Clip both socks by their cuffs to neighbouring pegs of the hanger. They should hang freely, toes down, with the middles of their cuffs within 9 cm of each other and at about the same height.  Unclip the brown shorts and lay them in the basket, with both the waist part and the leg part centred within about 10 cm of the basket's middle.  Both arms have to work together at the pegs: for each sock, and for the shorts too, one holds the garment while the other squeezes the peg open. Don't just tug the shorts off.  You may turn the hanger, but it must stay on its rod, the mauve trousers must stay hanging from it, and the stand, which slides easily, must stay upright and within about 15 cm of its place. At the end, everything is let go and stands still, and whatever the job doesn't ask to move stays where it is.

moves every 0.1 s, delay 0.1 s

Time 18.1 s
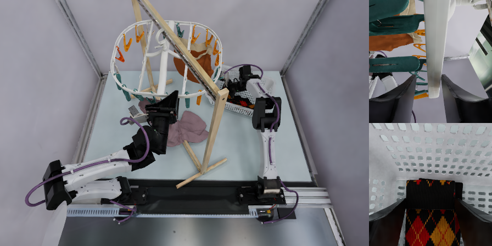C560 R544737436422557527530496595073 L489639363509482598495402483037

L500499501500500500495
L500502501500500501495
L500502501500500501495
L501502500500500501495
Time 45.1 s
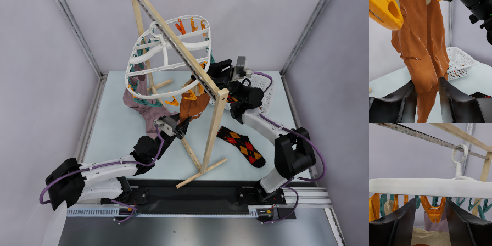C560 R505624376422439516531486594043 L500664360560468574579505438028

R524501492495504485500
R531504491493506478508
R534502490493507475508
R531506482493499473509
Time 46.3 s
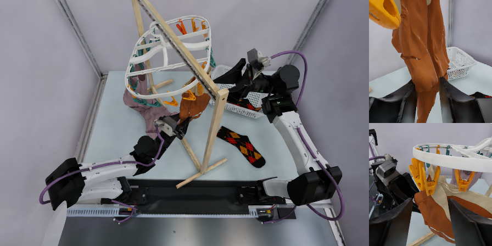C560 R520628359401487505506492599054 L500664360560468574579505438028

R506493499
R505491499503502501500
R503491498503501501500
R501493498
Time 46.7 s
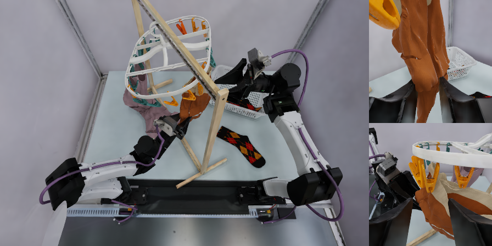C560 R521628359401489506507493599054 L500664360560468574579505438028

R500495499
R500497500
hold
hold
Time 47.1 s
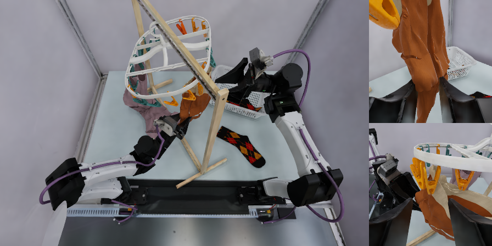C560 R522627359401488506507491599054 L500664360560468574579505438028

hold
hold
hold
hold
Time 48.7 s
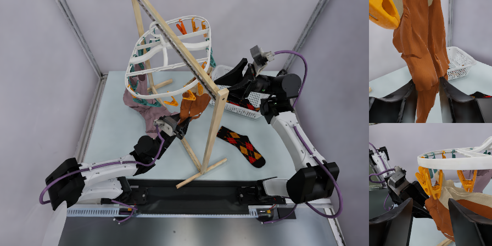C560 R520626358402480506504509600054 L500664360560468574579505438028

R477500511495502502500
R481500514496504501500
R479500513497504501500
R479501512497503500500
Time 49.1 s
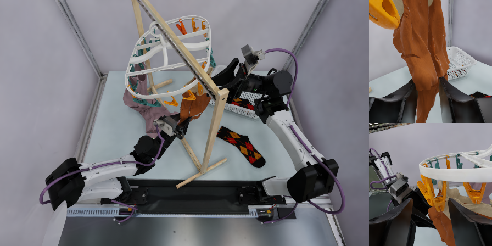C560 R514624357403478505502512599054 L500664360560468574579505438028

R482503512497503500500
R485503512497503500500
R486504511498503500500
R485503510498503499500
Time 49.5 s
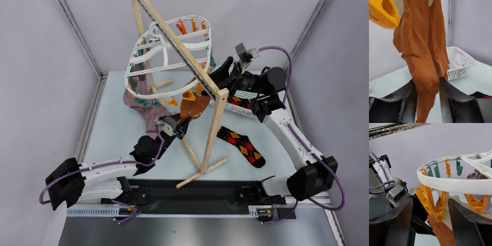C560 R509624358403478505502513599054 L500664360560468574579505438028

R488503510499503499486
R491504510498502499486
R494506512498502499469
R494506513498502500479
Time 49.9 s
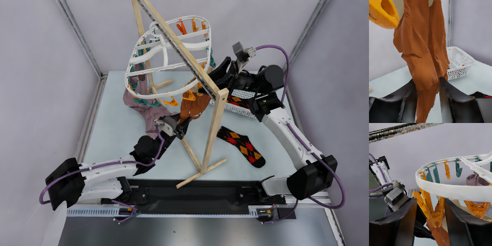C560 R508623359403478506503513599038 L500664360560468574579505438028

R494505512498502500472
R495504510499501500485
R495503507500501500490
R496503506
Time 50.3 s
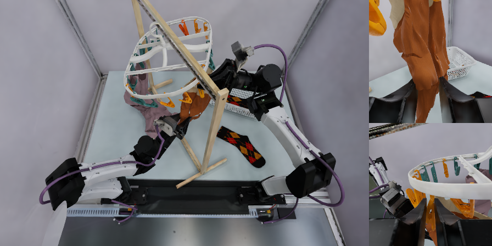C560 R507624361403478508505514599011 L500664360560468574579505438028

R496503506
R496503506
R496503505
R497502503
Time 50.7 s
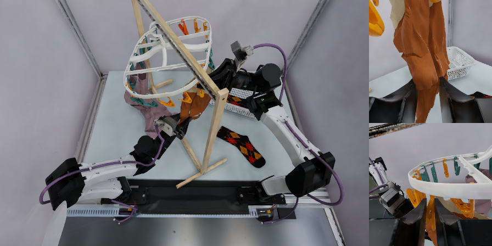C560 R507624362403478508505515599011 L500664360560468574579505438028

R498501501
hold
hold
hold
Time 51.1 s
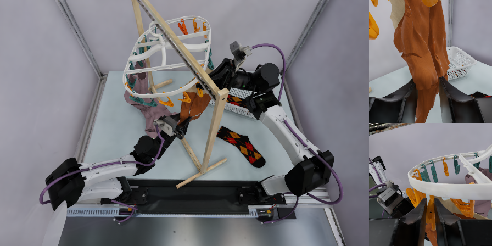C560 R506625362403478508505514599011 L500664360560468574579505438028

hold
hold
hold
R501499501500500494490
R502499501501500488490
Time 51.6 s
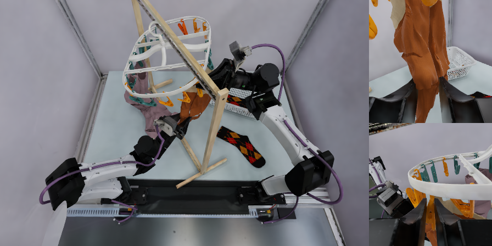C560 R506625362403478508505513599011 L500664360560468574579505438028

R503499501502500483490
R504506500502499479490
R505516500500498476490
R505523501498498475490
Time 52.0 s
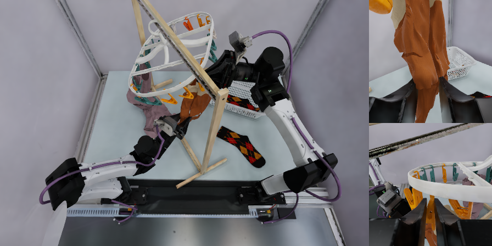C560 R506618362401489508507505600011 L500664360560468574579505438028

R505527500496499476490
R506529499495499478490
R506528496494500484519
R506525495494500489519
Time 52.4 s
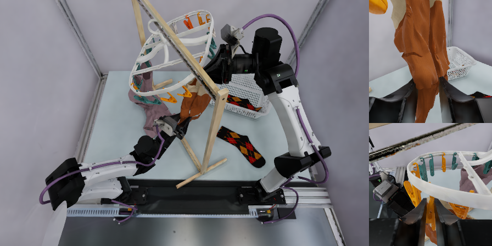C560 R506618363400507507507501600011 L500664360560468574579505438028

R506521492494500493532
R504512490496498496516
R502507491497498498511
R502504490498497500500
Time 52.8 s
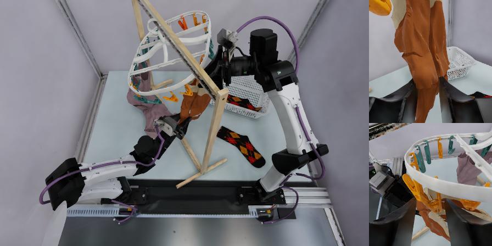C560 R507624364402515510510503599043 L500664360560468574579505438028

R508502490498497505512
R516501490498497510511
R522497488501497515508
R525485486506498518500
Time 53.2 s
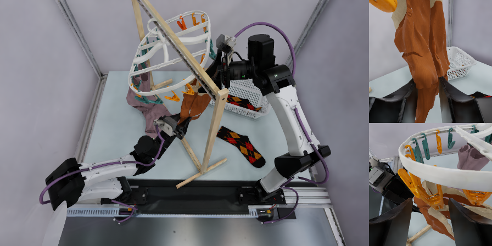C560 R509629365402515511512509599054 L500664360560468574579505438028

R524479492512503519500
R522479498515509518500
R522484511515517516500
R522488522515523515500
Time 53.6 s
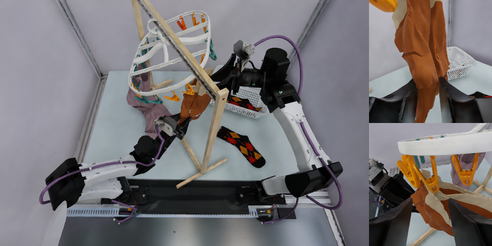C560 R516629365402499520520505598054 L500664360560468574579505438028

R519489532515529513500
R517491538515532511500
R513492541515535507500
R511494542515536505500
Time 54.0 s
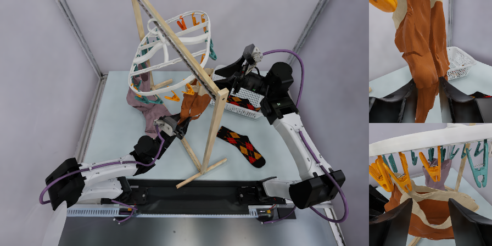C560 R520630375412487545546497589054 L500664360560468574579505438028

R508495528512526502500
R510495518509517501500
R511495509506510501500
R507496502504504501500
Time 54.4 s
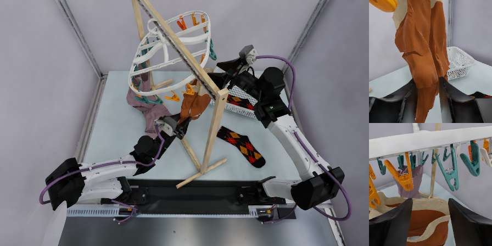C560 R521629384425481564566491575054 L500664360560468574579505438028

R504498499503501501500
R502499497503500500500
R501499496
R501498496
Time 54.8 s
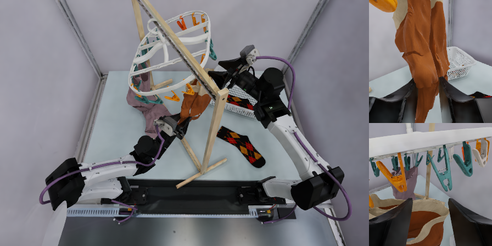C560 R522629386427480566568490572054 L500664360560468574579505438027

R501496495
R501496496
R500498498
hold
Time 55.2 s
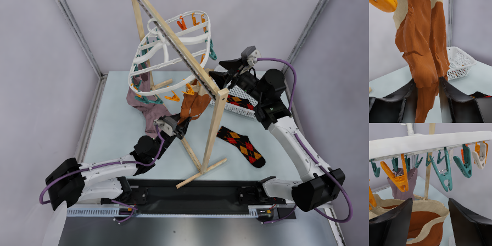C560 R523628385427478565568488572054 L500664360560468574579505438027

R499503501
R499503501
R499503501
R522511509493500497531
R547519519488502495531
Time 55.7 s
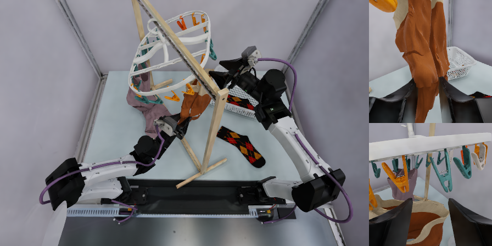C560 R523628384427478565568488572059 L500664360560468574579505438027

R560532533481502491522
R557540540477499488500
R533550545476492486500
R520563549475489484500
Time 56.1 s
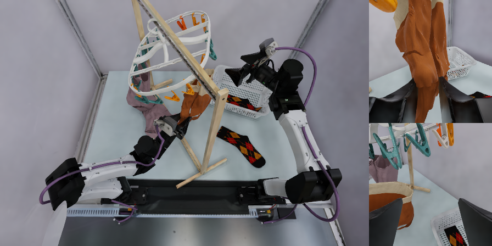C560 R543634396432492573573491568085 L500664360560468574579505438027

R509572548477487484500
R506574546479487484500
R505573542483488485500
R506572540486489486500
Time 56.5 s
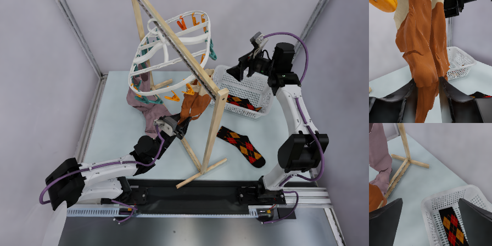C560 R547655414426518565565496576085 L500664360560468574579505438027

R506574535488489487500
R505575532489489487500
R505577528490489487500
R504578525491489487500
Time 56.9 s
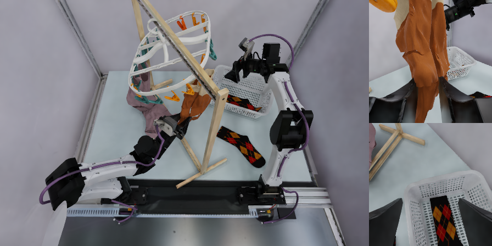C560 R548678428424535555558497581085 L500664360560468574579505438027

R503580520491489488500
R502582517491489487500
R502584512491489487500
R502585508491489487500
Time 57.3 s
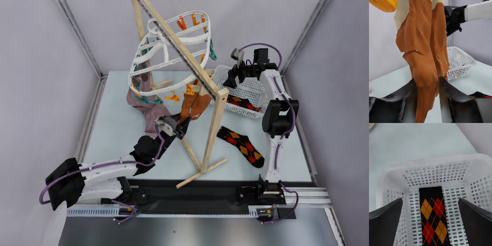C560 R550703437425548545550496587085 L500664360560468574579505438027

R501560500493492490500
R499533495495494494500
R496508492497496497500
R495494495
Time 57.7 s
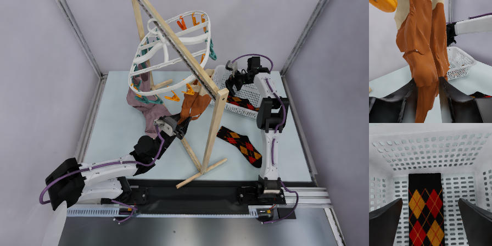C560 R552723439427557537544498590085 L500664360560468574579505438027

R495494495
R495496495
R495498495
R497500496
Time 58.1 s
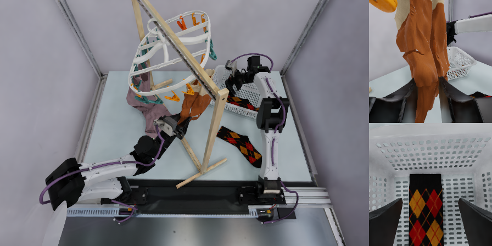C560 R551721438427558536542497591085 L500664360560468574579505438027

R498502497
R500503498
R500503500
R500502500
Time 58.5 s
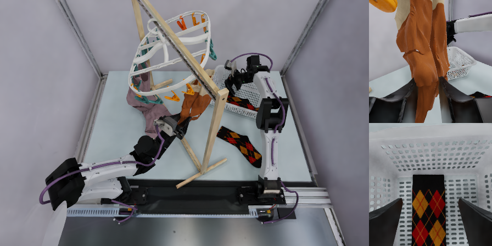C560 R550721438427558535541498591085 L500664360560468574579505438027

R500502500
R500502500
R500502500
R500502500
R500502500
R500502500
hold
R497511501
R493520501
R490526502
R489527502
R489521504
R493512505
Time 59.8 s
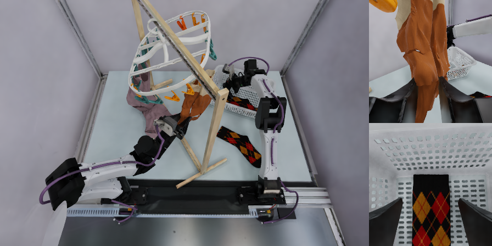C560 R548728437426559533541499591085 L500664360560468574579505438027

R495509505
R496508505
R496511503
R495513502
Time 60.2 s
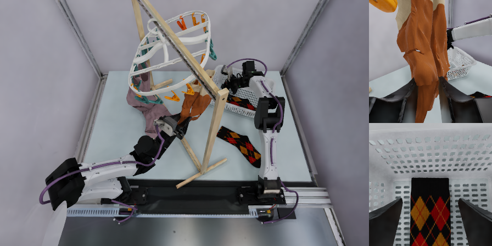C560 R547730438426558534541498591085 L500664360560468574579505438027

R494514501
R495514501
R496511501
R498508502
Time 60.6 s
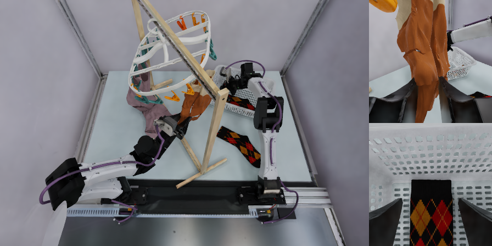C560 R546733438425557534540498591085 L500664360560468574579505438027

R499506502
R500505502
R500504501
R500504501
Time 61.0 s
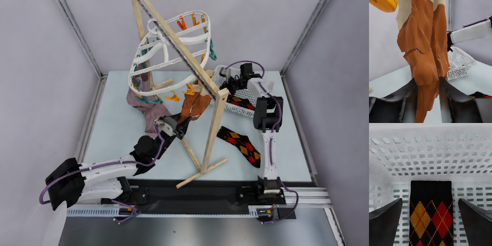C560 R545733438425557534540498591085 L500664360560468574579505438027

R500504501
R500503500
R500502500
hold
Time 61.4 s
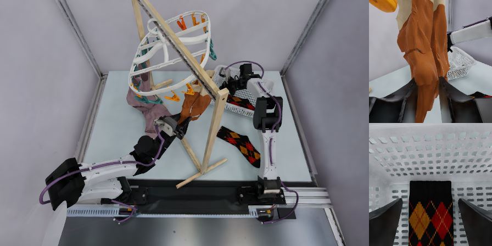C560 R545734438426558535541498591085 L500664360560468574579505438027

hold
hold
hold
R501501499501501500500
R501504498501502500500
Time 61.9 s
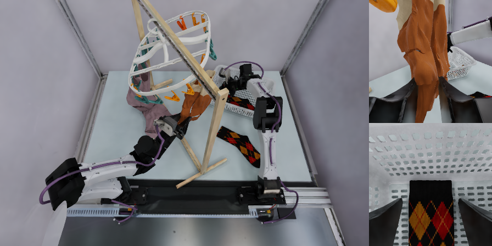C560 R545735438426558535542498591085 L500664360560468574579505438027

R501506498
R501499501
R501497500
R501499497
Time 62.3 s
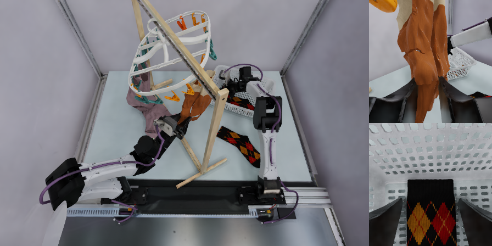C560 R545738438426557536542497591085 L500664360560468574579505438027

R502501496
R502503496
R502505496497501499500
R502505495497501499500
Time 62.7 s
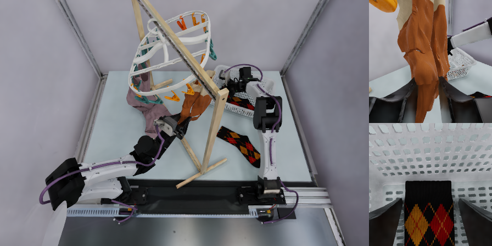C560 R545738439426556537542496590085 L500664360560468574579505438027

R502505496497501499500
R502505495497501499500
R502505495497501499500
R502505495497501499500
R502505495497501499500
R502505495497501499500
R502505495497501499500
R502505495497501499500
R502505495497501499500
R502505495497501499500
R502505495497501499500
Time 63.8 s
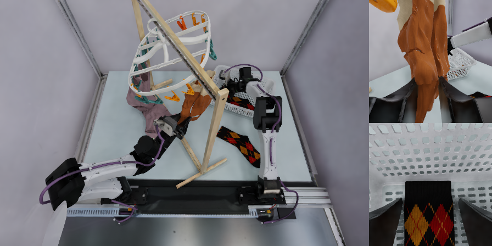C560 R545738439426556538543496590085 L500664360560468574579505438027

R502504495497501499500
R502503496497500499460
R502503495497500499460
R501503496498500499460
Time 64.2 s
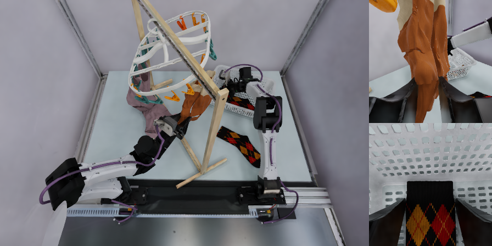C560 R545738439426556538543496590073 L500664360560468574579505438027

R501504497498500499460
R503490498498500499460
R504476499498500499460
R510454502500501503490
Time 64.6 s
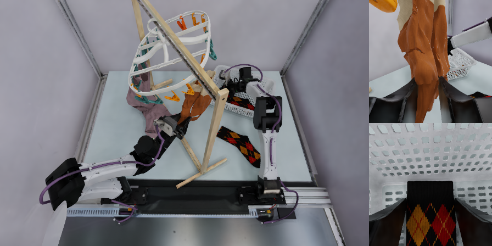C560 R545738439427557538543496590072 L500664360560468574579505438027

R515432505504502508490
R520413510509502514490
R524392514515503518490
R526374515520502522490
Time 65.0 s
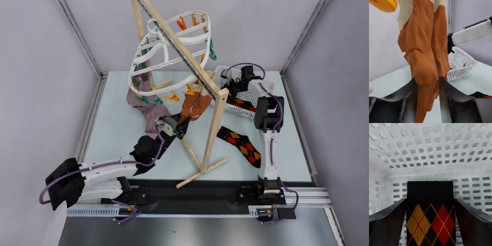C560 R549735436427559535546506588072 L500664360560468574579505438027

R524364513524501523490
R522365508526499523490
R521371504526498523490
R520386503526499523490
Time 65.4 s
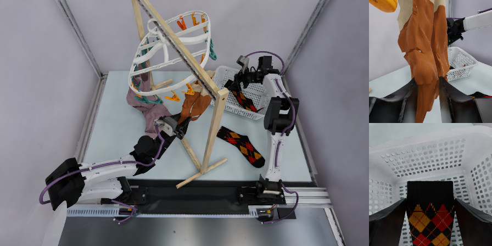C560 R559710438422543546553506584072 L500664360560468574579505438027

R520398505526500523490
R516409511526501522490
R511412518527501521490
R508401520530501520490 L507517509
